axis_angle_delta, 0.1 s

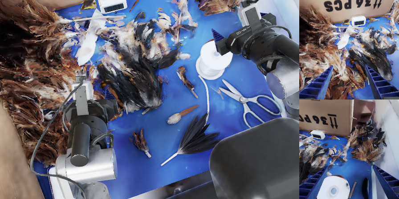R 441 -228 208, 81 10 -57, 14 -99 2, 103. L 404 191 179, 74 -21 -64, -27 -96 1, 73. Camera 145 128 1163, 18 -7 -98, -37 -93 0

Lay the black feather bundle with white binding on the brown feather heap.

left position: -4.6 -3.1 -1.7; rotation: 0.06 0.53 -0.85 10.6; gripper: 7.3
